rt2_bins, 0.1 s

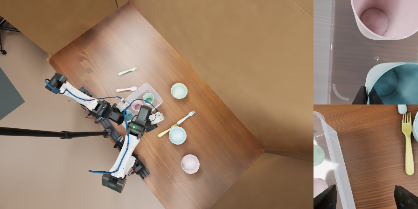R 261 -150 187, 44 -1 -90, -24 -97 -10, 60. L 154 23 94, 41 -7 -91, 9 -99 12, 5. Camera 204 -263 1168, 14 17 -98, 77 -64 0

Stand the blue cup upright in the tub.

0 128 128 128 128 128 128 96 128 128 128 128 128 128 255
